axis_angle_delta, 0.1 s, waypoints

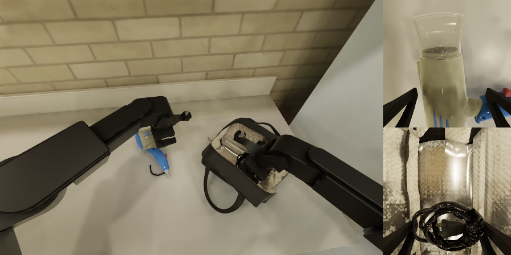R 583 -281 57, 25 24 -94, 72 -70 1, 79. L 728 4 55, 23 15 -96, -90 -34 -27, 91. Base. Camera 340 -90 569, 63 -3 -78, -5 -100 0

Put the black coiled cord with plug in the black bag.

right position: 0.1 0.1 -1.1; rotation: -0.32 0.77 -0.55 0.3; gripper: 7.4
left position: 0.3 0.3 -0.7; gripper: 9.2
base: 0.0 0.0 -0.1
